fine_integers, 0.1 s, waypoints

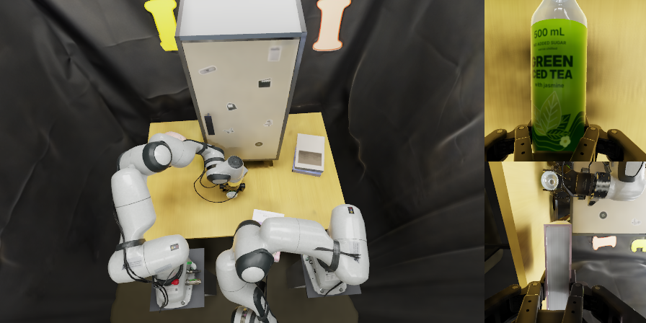R 36 -63 110, 96 -27 -3, 3 0 100, 31. L 395 67 26, -4 11 -99, 1 -99 -11, 58. Camera -134 17 1418, 46 -2 -89, -7 -100 -2
3617,-6331,11037,13452,10251,9908,3094,39491,6748,2564,-30353,-111,571,5831

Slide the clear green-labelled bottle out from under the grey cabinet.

3612,-6342,11026,13459,10225,9933,18,37732,7413,3439,-30004,-201,1369,5726
